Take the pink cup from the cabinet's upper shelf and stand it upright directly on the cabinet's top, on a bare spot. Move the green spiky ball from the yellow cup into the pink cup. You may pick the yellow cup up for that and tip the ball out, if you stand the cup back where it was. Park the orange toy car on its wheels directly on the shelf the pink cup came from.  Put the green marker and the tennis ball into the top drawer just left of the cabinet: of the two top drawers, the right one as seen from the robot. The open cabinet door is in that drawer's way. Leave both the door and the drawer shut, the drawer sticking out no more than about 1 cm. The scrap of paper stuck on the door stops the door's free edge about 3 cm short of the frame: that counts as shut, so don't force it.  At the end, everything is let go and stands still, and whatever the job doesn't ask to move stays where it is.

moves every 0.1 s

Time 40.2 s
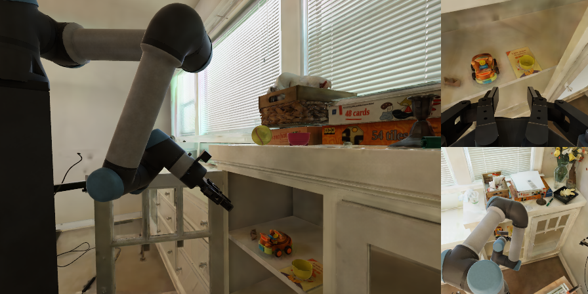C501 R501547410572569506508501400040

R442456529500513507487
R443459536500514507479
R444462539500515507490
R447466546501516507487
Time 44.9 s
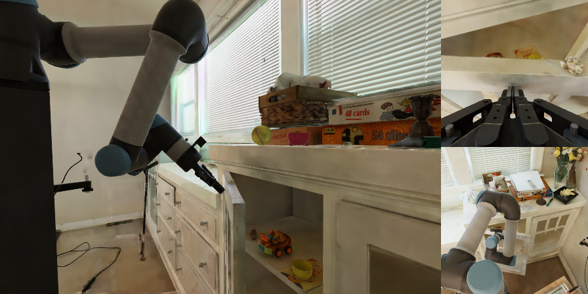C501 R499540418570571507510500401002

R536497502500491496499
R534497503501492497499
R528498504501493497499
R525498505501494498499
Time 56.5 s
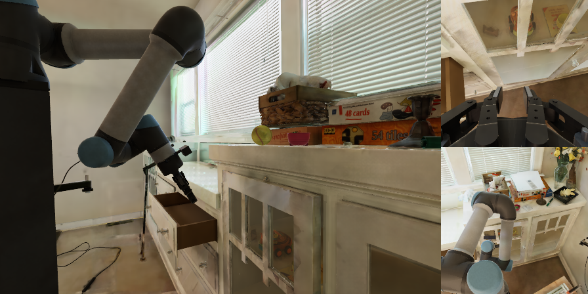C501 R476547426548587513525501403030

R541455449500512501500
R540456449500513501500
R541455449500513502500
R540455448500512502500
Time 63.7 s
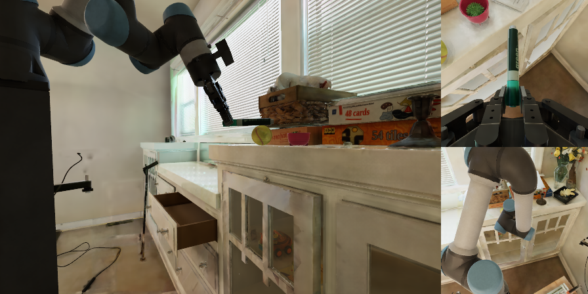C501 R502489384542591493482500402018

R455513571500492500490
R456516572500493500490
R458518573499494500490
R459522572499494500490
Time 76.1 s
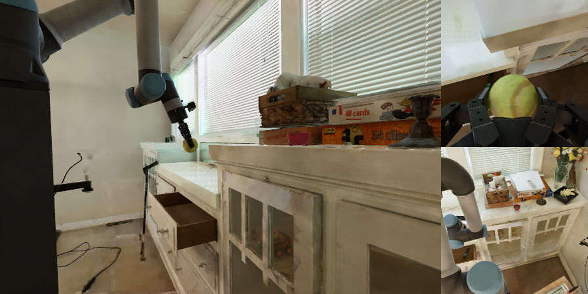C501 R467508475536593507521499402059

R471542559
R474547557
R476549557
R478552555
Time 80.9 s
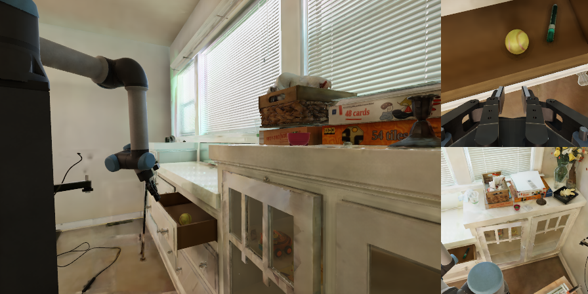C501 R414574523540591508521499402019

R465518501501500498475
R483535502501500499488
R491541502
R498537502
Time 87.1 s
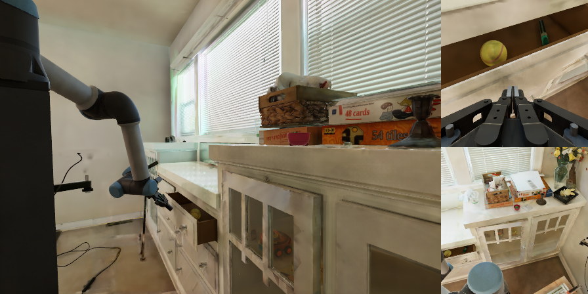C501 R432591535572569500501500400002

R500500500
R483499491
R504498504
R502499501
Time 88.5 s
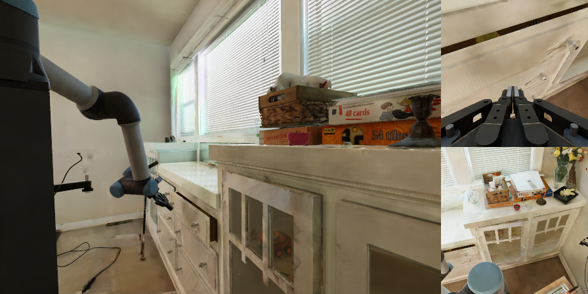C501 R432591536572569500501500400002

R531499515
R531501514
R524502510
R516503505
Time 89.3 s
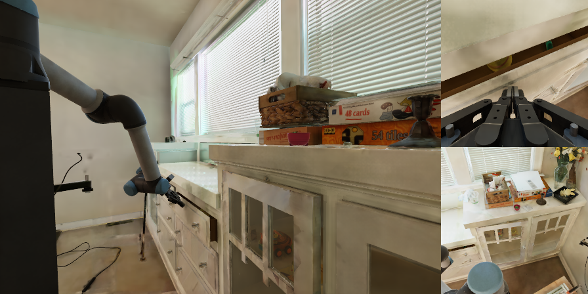C501 R445589543572569501500501400002

R506505500
R506504500
R507504500
R506504500
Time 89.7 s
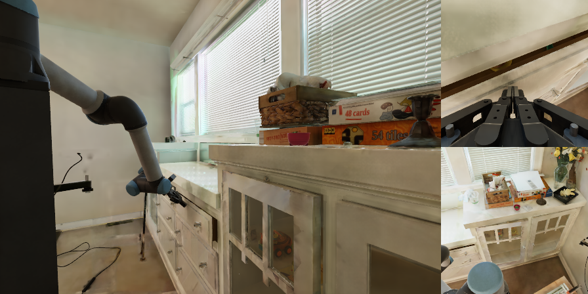C501 R447590544572569501501501400002

R506504500
R506504500
R507504500
R507504501
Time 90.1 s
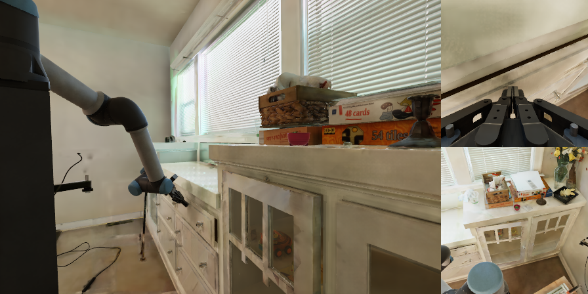C501 R450590545572569501501501400002

R507504501
R506504500
R506504500
R506504500
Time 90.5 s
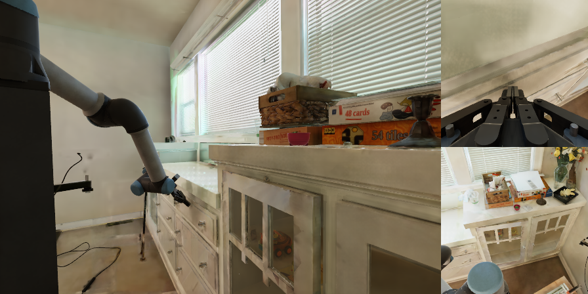C501 R452590547572569501501500400002

R507504500
R506504500
R504504499
R501504498
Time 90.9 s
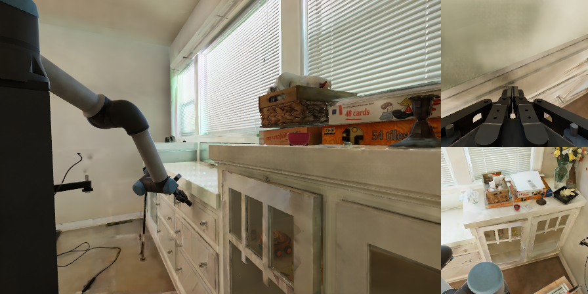C501 R454590548572569501501501400002

R500504497
R500504496
R499504496
R499503497
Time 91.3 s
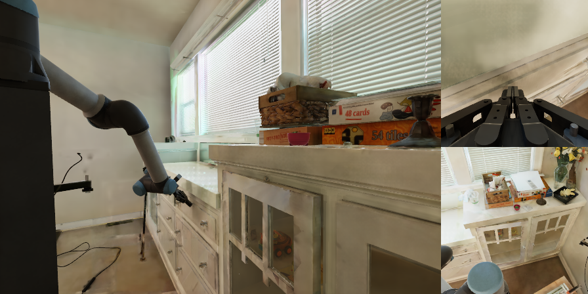C501 R454590547572569500500500400002

R499502499
hold
hold
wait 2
R488495494
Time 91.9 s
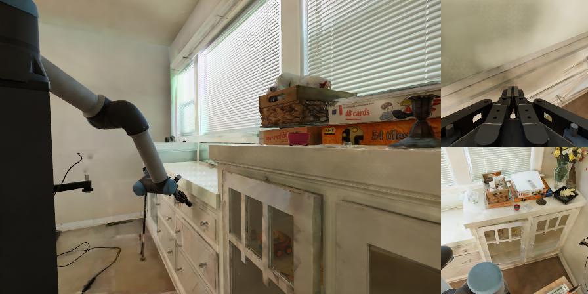C501 R454591547572569500500500400002

R477490488
R461474480500500500538
R455460479500500500538
R455454480501500500540
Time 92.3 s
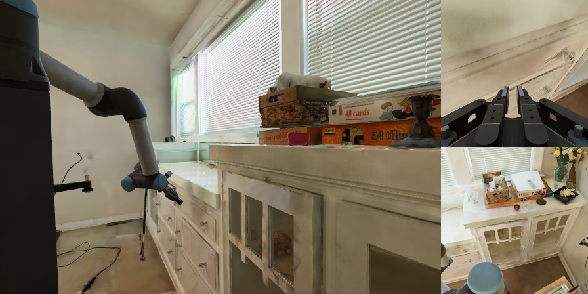C501 R440582539572570499500499400019

R460457484501500500540
R472468490501500500540
R479474494500500500540
R491486499501500499538
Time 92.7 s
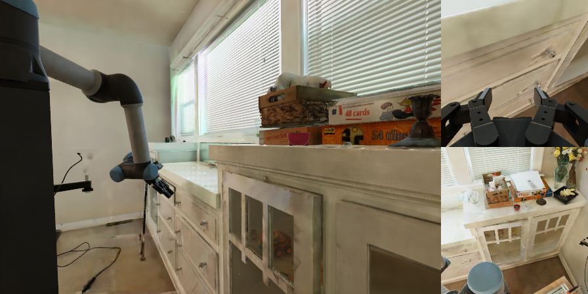C501 R430572534572570499500499400064

R495491502501500499527
R500496504501500499515
R499497503
R500497503
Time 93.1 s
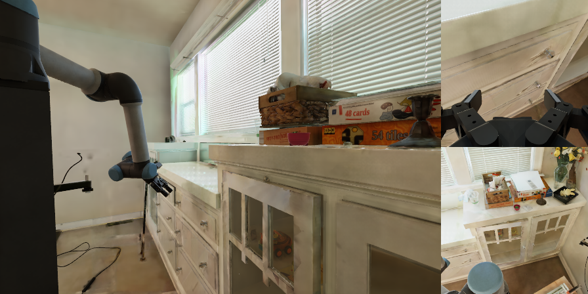C501 R430571534572569500500499400085

R500497503
R500497502
R500498502
hold
hold
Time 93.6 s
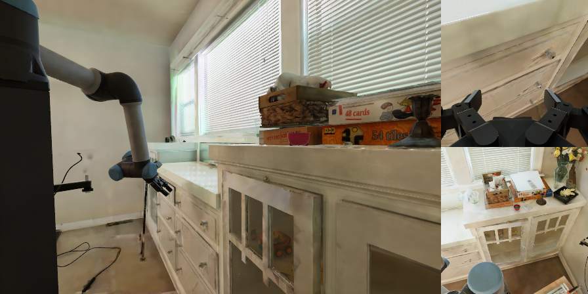C501 R430571534572569500500500400085

hold
hold
hold
hold
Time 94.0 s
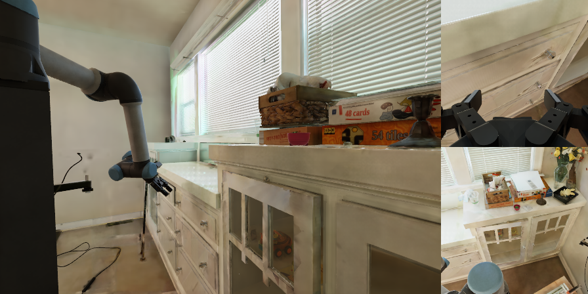C501 R430571534572569500500500400085

hold
hold
hold
hold
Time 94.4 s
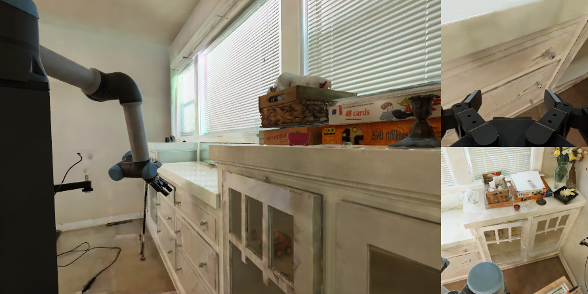C501 R430571534572569500500500400085

hold
hold
hold
hold
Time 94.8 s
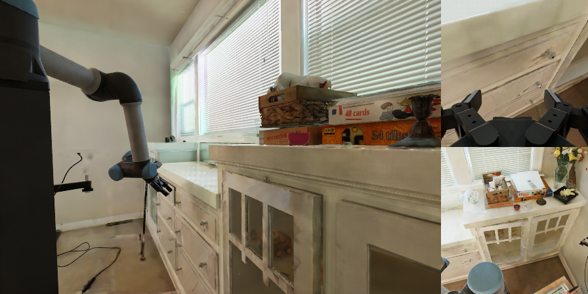C501 R430571534572569500500500400085

done
